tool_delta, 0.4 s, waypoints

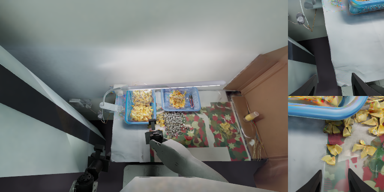R 54 915 185, -4 94 33, 99 0 12, 37. L -214 827 71, 11 77 63, 99 0 -17, 49. Base. Head 0 63. Camera 979, 0 89 45, 100 0 0

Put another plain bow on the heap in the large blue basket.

R501496531499497504511 L500500500500500500501 E500500
